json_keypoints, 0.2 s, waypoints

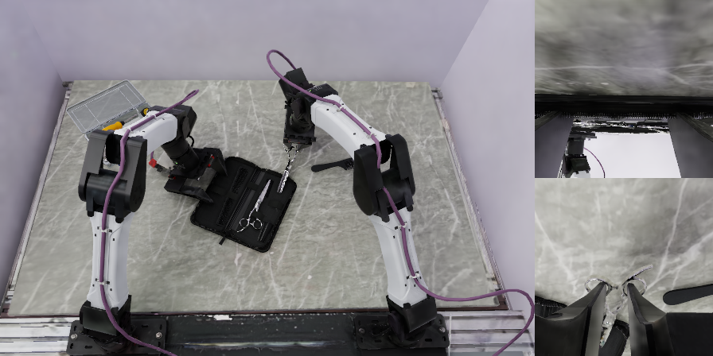R 479 -96 51, 39 2 -92, -10 -99 -6, 20. L 370 115 14, -15 -34 -93, 93 -37 -1, 88. Camera -167 25 960, 51 -4 -86, -2 -100 4
{"right": {"points": [432.7, -98.8, 161.8, 481.1, -76.4, 52.5, 477.3, -116.0, 49.9]}, "left": {"points": [387.8, 155.9, 125.2, 419.5, 94.8, 13.2, 319.7, 134.9, 14.7]}}

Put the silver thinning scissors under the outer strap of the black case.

{"right": {"points": [427.3, -97.1, 165.2, 476.2, -84.2, 55.9, 474.3, -104.0, 54.5]}, "left": {"points": [382.6, 159.8, 101.1, 409.3, 107.4, -16.6, 309.3, 147.5, -7.4]}}
